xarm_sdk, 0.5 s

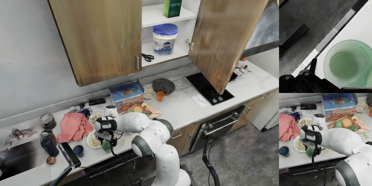R 460 256 71, -30 28 -91, 71 71 -1, 88. Camera -202 247 1251, 66 -26 -70, -36 -93 0
arm.set_servo_cartesian([459.6, 256.0, 71.2, -179.3, -24.3, 134.8])
arm.set_gripper_position(846)

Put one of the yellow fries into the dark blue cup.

arm.set_servo_cartesian([463.8, 259.3, 75.6, -179.7, -24.1, 135.0])
arm.set_gripper_position(850)
